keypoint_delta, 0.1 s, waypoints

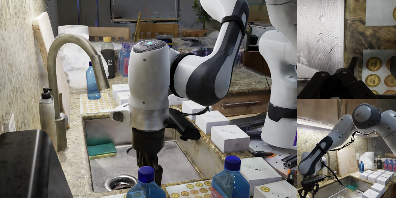R -1 444 652, -1 100 -1, 27 0 -96, 40. Camera 459, 0 32 95, 100 0 0

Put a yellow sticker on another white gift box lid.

R501499501510501470493501530
